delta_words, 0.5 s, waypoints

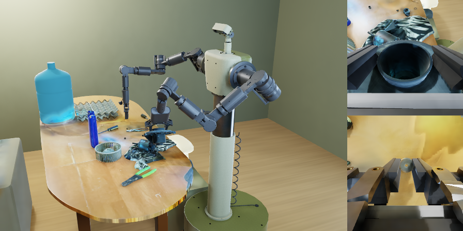R -346 823 2237, 0 99 -11, -7 11 99, 17. L -86 685 1658, -11 77 63, 99 0 17, 73. Camera 871, 0 34 94, 100 0 0

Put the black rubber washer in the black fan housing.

R right 11 up 39 near 23 tipnear 9 ccw 2 tipright 1 close 17 L down 1 near 3 tipaway 0 close 41
